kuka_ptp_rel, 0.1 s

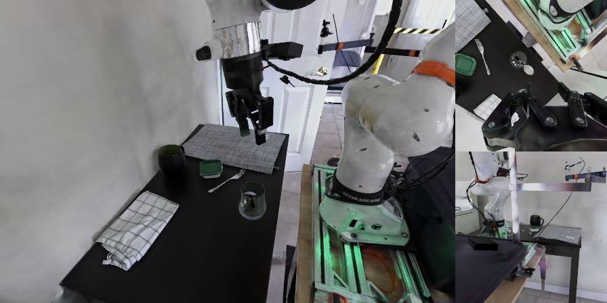R joints 18 -44 -2 -154 4 102 -33, 262 97 324, -18 5 -98, -72 67 16, 60. Camera 177 513 572, 27 -78 -56, -95 -31 -3

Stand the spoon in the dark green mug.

PTP_REL {A1 1.74, A2 0.25, A3 -1.03, A4 -2.45, A5 -1.80, A6 3.77, A7 -6.19}
GRIP(59.6)
